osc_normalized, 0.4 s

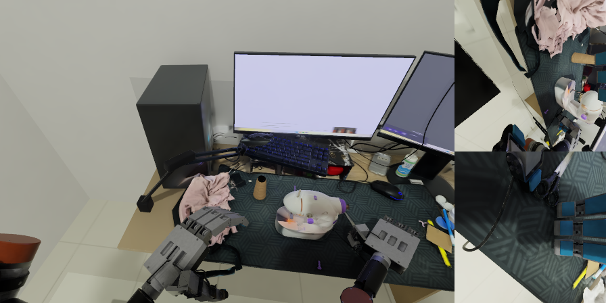R 470 -471 16, 4 -11 -99, -15 98 -11, 40, tips -99 -61 139, -105 -119 139, -74 -128 132, -48 -145 129. L 344 23 155, 0 -42 -91, 99 -10 5, 145, tips -105 36 147, -158 206 126, -127 222 126, -95 235 127. Base. Camera 128 1 743, 75 1 -66, 0 -100 -1

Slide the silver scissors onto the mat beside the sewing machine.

[0.044, 0.002, 0.008, 0.001, 0.003, 0.113, 0.45, 0.000, 0.000, 0.000, 0.000, 0.000, 0.000, 0.000, 0.000, 0.000, 0.000, 0.000, 0.000, 0.000, 0.000, 0.000, 0.000, 0.000, 0.000, -0.99, 0.000, 0.000, 0.000, 0.000, 0.000, 0.000, 0.000, 0.000, 0.000, 0.000, 0.000, 0.000, 0.000, 0.000, 0.000]
